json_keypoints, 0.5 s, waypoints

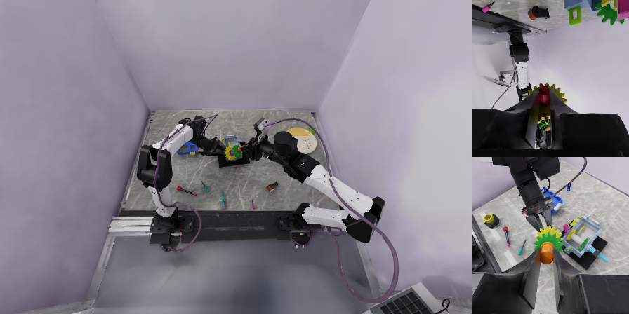R 239 -33 315, 60 76 -24, 76 -64 -10, 18. L 283 41 198, -20 -78 -59, 93 -35 14, 13. Camera -196 22 937, 53 -3 -85, -2 -100 2
{"right": {"points": [167.1, -124.9, 343.1, 225.0, -21.3, 316.9, 253.9, -45.4, 313.0]}, "left": {"points": [307.5, 134.7, 269.1, 298.4, 35.5, 200.2, 267.5, 47.2, 195.4]}}

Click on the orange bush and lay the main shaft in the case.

{"right": {"points": [167.5, -124.1, 341.7, 231.2, -25.7, 314.1, 246.6, -38.3, 312.0]}, "left": {"points": [307.5, 134.7, 269.1, 292.2, 37.8, 199.2, 273.7, 44.8, 196.4]}}
